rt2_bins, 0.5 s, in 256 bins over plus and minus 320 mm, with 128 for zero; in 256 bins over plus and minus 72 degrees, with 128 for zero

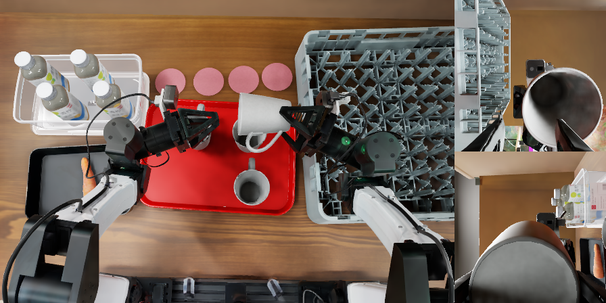R 365 -89 251, 41 91 6, -3 8 -100, 67. L 370 53 223, 35 -94 0, 2 0 100, 38. Camera 145 5 880, 23 2 -97, 2 -100 -2

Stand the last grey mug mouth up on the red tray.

0 128 128 128 128 128 129 185 129 110 126 128 128 128 152
